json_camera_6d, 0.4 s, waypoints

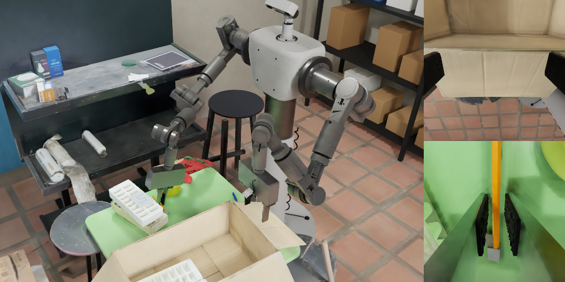R -223 265 1961, -22 88 42, 80 -9 60, 14. L 155 241 1580, 1 82 57, -53 -48 70, 94. Camera 1341, 0 -83 -56
{"right": {"position": [-0.223, 0.265, 1.961], "rotation": [-0.560, -0.471, 0.682, 0.798, -0.086, 0.596], "gripper": 0.014}, "left": {"position": [0.155, 0.241, 1.580], "rotation": [-0.846, 0.308, -0.435, -0.533, -0.475, 0.700], "gripper": 0.094}}

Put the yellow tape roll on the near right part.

{"right": {"position": [-0.223, 0.265, 1.961], "rotation": [-0.562, -0.473, 0.678, 0.795, -0.083, 0.601], "gripper": 0.017}, "left": {"position": [0.156, 0.241, 1.580], "rotation": [-0.846, 0.307, -0.436, -0.533, -0.475, 0.700], "gripper": 0.094}}
